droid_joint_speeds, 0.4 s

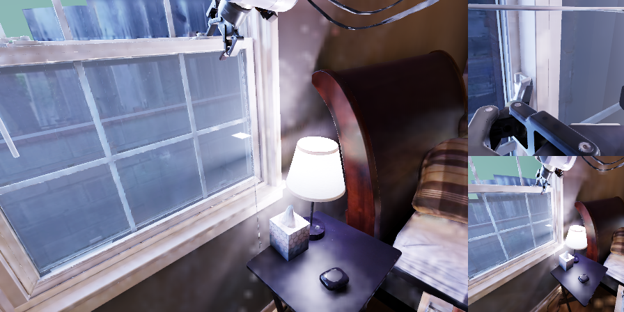R joints -11 -2 -2 -90 9 141 -102, 709 -136 770, 80 -8 -60, -60 6 -80, 87. Camera 110 353 728, 70 -60 -39, -68 -72 -9

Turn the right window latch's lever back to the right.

[-0.02, 0.05, -0.01, 0.06, 0.03, -0.01, -0.03, 0.00]
